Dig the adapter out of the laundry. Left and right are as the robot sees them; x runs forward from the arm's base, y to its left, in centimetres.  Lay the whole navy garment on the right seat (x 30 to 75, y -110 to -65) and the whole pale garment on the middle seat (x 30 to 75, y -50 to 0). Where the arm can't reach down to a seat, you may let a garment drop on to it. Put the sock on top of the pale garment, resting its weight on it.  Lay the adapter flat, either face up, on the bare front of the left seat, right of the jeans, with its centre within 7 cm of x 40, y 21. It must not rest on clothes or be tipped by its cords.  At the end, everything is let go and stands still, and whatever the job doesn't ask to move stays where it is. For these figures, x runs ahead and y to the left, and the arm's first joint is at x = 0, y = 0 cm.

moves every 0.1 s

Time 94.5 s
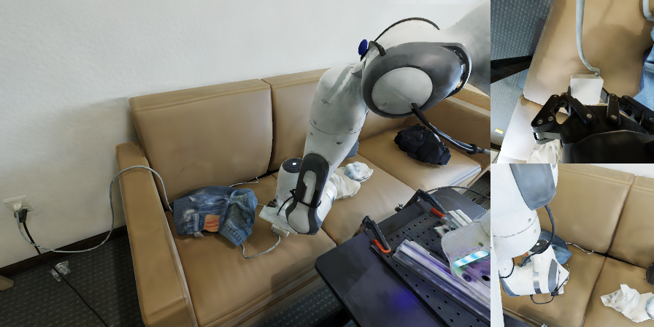C542 R548696377507600506416503554069e566528346

R493511500501502502490
R493510500501502502490
R493508500501502503490
R493506500501502503490
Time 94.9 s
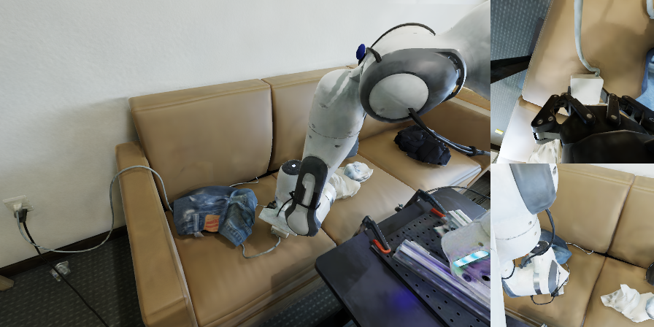C542 R548698377507600506416503554069e566530346

R493505500501502502490
R494504500
R494503500
R495503500
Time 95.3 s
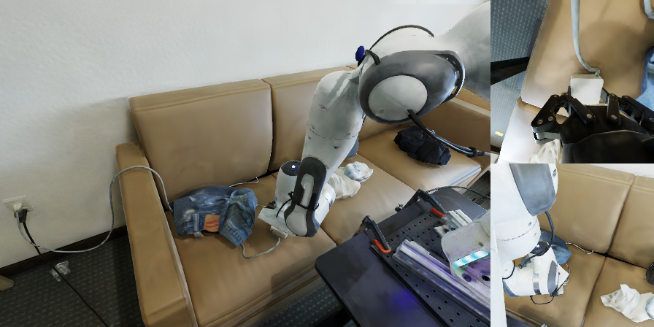C542 R548699377506600506417502556069e566531346

R496502500
R498502500
hold
hold
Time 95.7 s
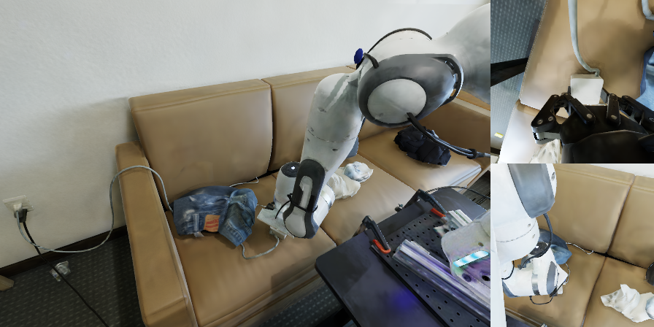C542 R547700377505600507417501556069e566532345

hold
hold
hold
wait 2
R500499501500499500520
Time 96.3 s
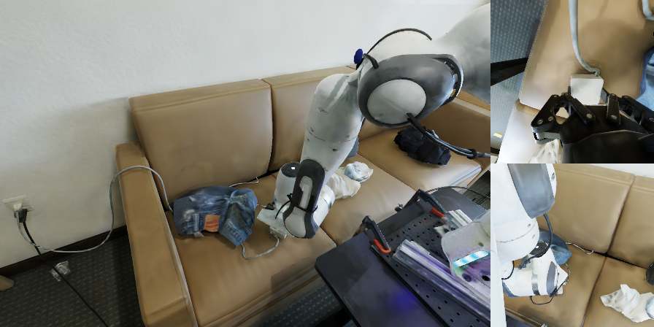C542 R547700377505600507417501556069e566532345

R500499501500500500520
R500499501500500500520
R500499500500500500512
hold
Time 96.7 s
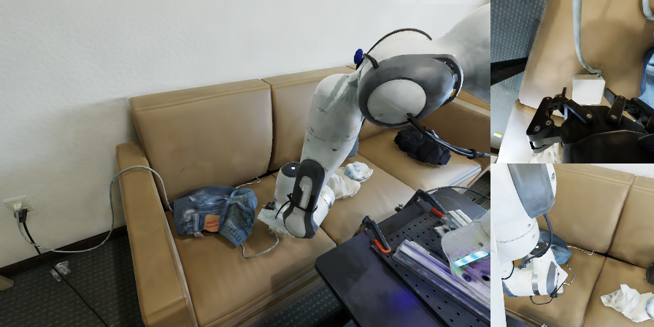C542 R547700377505600507417501556089e566532345

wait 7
R500489500
R500478500
R500459500
R501443500
